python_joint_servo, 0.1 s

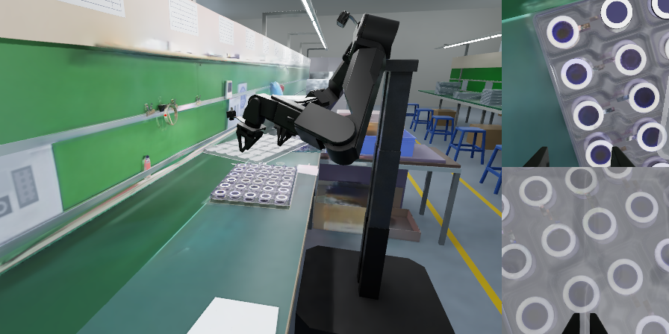R joints -30 38 67 -108 -40 6 49, 326 -43 163, 24 56 -79, 93 -36 3, 5. L joints 15 -38 -23 109 38 16 -85, 400 265 214, 34 -9 -94, -25 -97 0, 32. Camera 113 1248 472, 25 -92 -31, -97 -26 0
right.servo_j([-0.530, 0.657, 1.177, -1.890, -0.695, 0.104, 0.850])
right.gripper.move(0.005)
left.servo_j([0.259, -0.659, -0.394, 1.908, 0.662, 0.274, -1.489])
left.gripper.move(0.032)

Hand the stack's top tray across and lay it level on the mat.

right.servo_j([-0.537, 0.629, 1.193, -1.850, -0.672, 0.120, 0.828])
right.gripper.move(0.000)
left.servo_j([0.342, -0.639, -0.502, 1.887, 0.661, 0.279, -1.490])
left.gripper.move(0.034)
